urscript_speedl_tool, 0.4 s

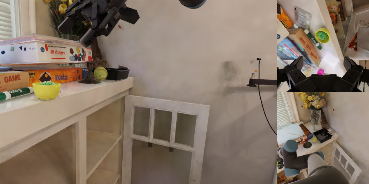R -152 -46 414, -56 78 -27, 75 33 -58, 85. Camera 103, 1 18 98, 100 -6 0

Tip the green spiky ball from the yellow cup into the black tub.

speedl(in_tool([0.049, -0.009, 0.069, 0.09, -0.32, 0.64]), a=5)
rq_move(0)
